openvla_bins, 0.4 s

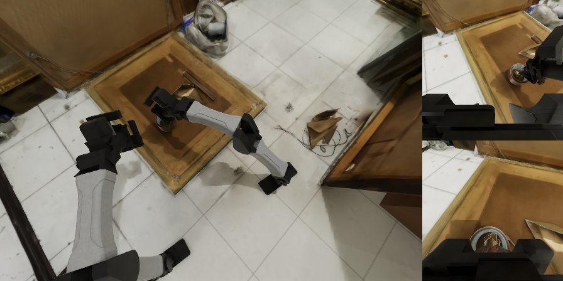R -227 -116 776, -64 -9 76, 47 -83 29, 27. L -325 3 626, -19 -37 91, 96 -26 10, 73. Camera 780, 1 -33 -94

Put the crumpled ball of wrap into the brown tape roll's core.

129 128 128 129 128 128 145 128 128 128 128 128 128 255
